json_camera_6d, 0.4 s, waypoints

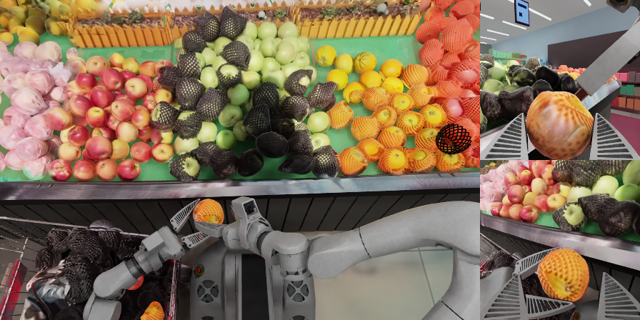R -72 167 1015, -56 -11 82, 81 -29 51, 112. L -100 169 1065, 78 -55 29, 62 68 -39, 96. Camera 1016, -2 -49 -87
{"right": {"position": [-0.072, 0.167, 1.015], "rotation": [-0.184, -0.951, -0.247, 0.811, -0.289, 0.508], "gripper": 0.112}, "left": {"position": [-0.100, 0.169, 1.065], "rotation": [-0.014, -0.488, -0.872, 0.621, 0.680, -0.391], "gripper": 0.096}}

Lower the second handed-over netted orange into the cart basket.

{"right": {"position": [0.029, 0.139, 0.979], "rotation": [-0.171, -0.949, -0.265, 0.857, -0.276, 0.435], "gripper": 0.113}, "left": {"position": [-0.130, 0.201, 1.072], "rotation": [0.003, -0.499, -0.867, 0.619, 0.682, -0.390], "gripper": 0.086}}
